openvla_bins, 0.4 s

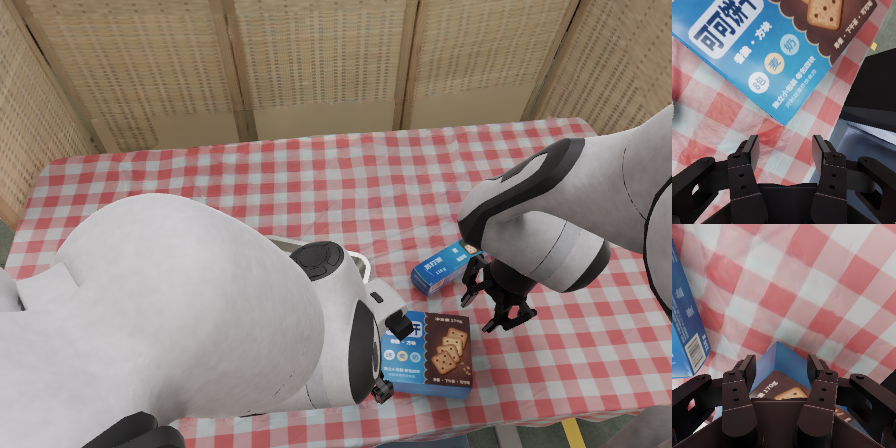R 255 157 832, -26 68 69, 54 69 -48, 47. L 54 255 759, 24 66 71, 55 52 -66, 48. Camera 837, 1 -58 -81

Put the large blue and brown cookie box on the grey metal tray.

123 136 133 127 129 127 141 134 131 137 128 128 128 143
